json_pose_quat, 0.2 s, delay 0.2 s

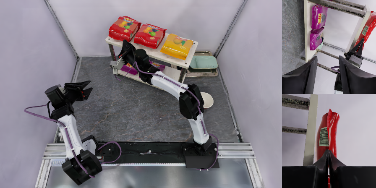R 501 121 375, 75 66 7, -20 12 97, 1. L 288 316 274, 90 -24 -36, 38 3 92, 40. Camera -167 11 973, 50 2 -87, 0 -100 -3
{"right": {"position": [0.501, 0.121, 0.375], "rotation": [0.373, 0.208, 0.650, 0.629], "gripper": 0.001}, "left": {"position": [0.288, 0.316, 0.274], "rotation": [0.468, 0.623, 0.542, 0.314], "gripper": 0.040}}

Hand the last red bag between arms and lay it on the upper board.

{"right": {"position": [0.501, 0.125, 0.357], "rotation": [0.360, 0.219, 0.662, 0.620], "gripper": 0.022}}
